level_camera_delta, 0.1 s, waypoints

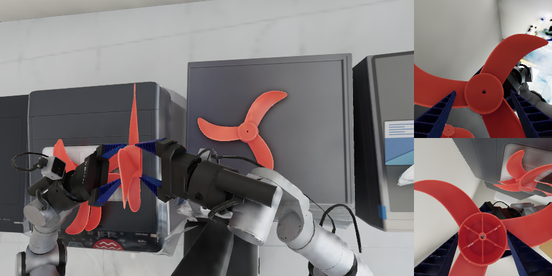R -260 516 -18, -90 33 28, -13 42 -90, 77. L -304 505 -21, 86 -30 41, 24 -48 -84, 89. Camera 894, -20 98 6, 98 20 0

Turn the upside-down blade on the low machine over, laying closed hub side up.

R501501500500500500459 L505500501501500501499
